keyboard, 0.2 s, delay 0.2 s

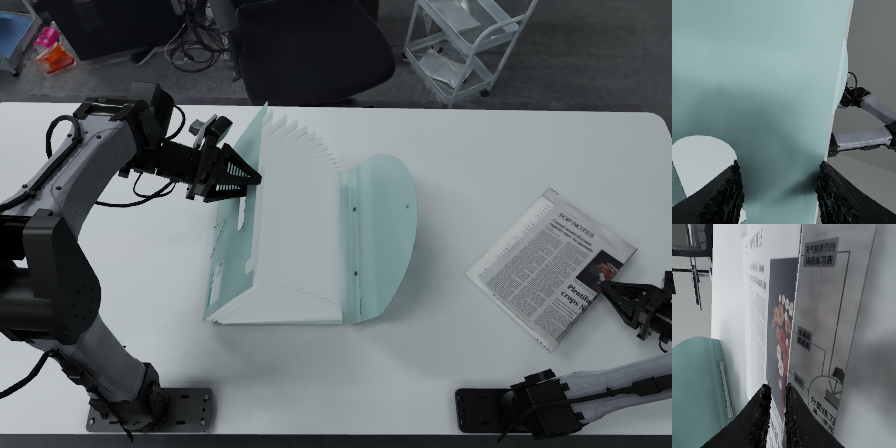R 530 768 244, -54 46 70, 34 88 -32, 11. L -130 613 369, 88 48 -3, 48 -88 1, 42. Camera 809, 2 90 44, 100 -2 0

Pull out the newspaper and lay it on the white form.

R> f1 e1 L> x42
